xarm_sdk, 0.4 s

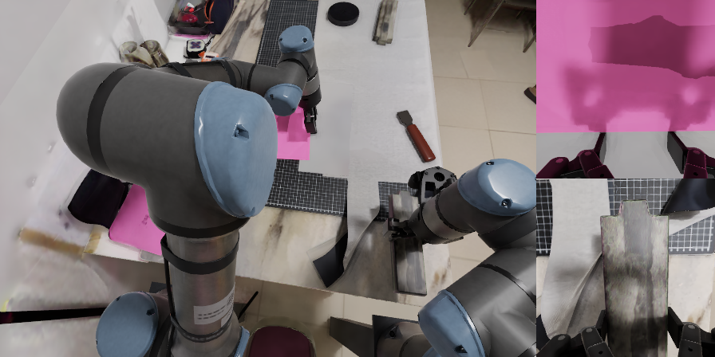R 249 -250 94, -1 0 -100, 0 -100 0, 66. L 611 -22 12, 1 -22 -98, 100 4 0, 70. Camera 77 6 742, 40 11 -91, 14 -99 -6
right.set_servo_cartesian([248.9, -250.2, 93.7, -179.8, 0.3, -0.1])
right.set_gripper_position(636)
left.set_servo_cartesian([610.7, -21.6, 11.7, -179.9, 12.5, 92.6])
left.set_gripper_position(675)

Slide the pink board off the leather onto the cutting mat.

right.set_servo_cartesian([248.9, -250.0, 93.6, -179.9, 0.3, -0.1])
right.set_gripper_position(245)
left.set_servo_cartesian([606.2, 2.2, 9.9, -179.4, 12.1, 91.9])
